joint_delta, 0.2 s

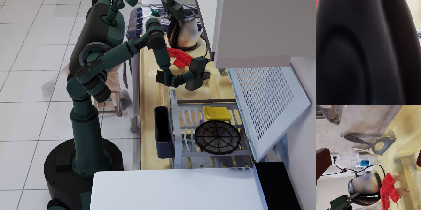R joints 58 92 96 106 133 60 -83, 704 -111 170, 63 72 -29, -19 -22 -96, 86. L joints -114 99 104 -124 -7 -36 -15, 601 371 165, 26 16 -95, -52 85 -1, 52. Base. Head 20 49. Camera 377 -1678 1270, 4 76 -64, 100 -5 0

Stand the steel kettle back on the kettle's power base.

R500500500500500500500499 L500500500500500501500467 B500500500
